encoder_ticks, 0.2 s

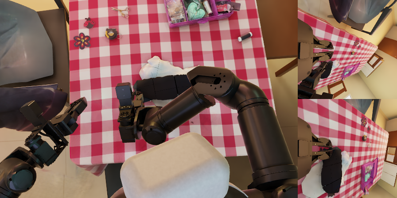R joints 102 -178 -53 -102 -123 -34 -85, 400 42 46, 62 -16 -77, -8 -99 14, 9. L joints 47 66 17 -135 102 12 22, 382 232 142, 69 -39 -61, 0 -84 54, 5. Camera 143 28 1093, 21 -3 -98, -15 -99 0
3207,28,1443,889,652,1657,1085,9,2581,2800,2238,513,3203,2189,2294,5

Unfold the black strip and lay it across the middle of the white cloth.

3206,28,1444,889,652,1661,1088,28,2581,2800,2238,513,3203,2189,2294,6
